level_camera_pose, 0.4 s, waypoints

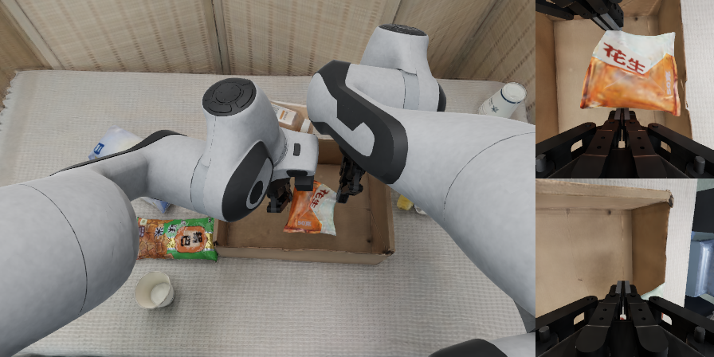R 151 708 281, -13 90 -41, -8 -42 -90, 1. L 37 706 279, 26 97 -2, -13 1 -99, 1. Camera 876, 0 91 41, 100 0 0
R538677320487590459492458410001 L509676320526597498487501401001

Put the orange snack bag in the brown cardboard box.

R533704319486591460495459409000 L512705319527596499490502401000
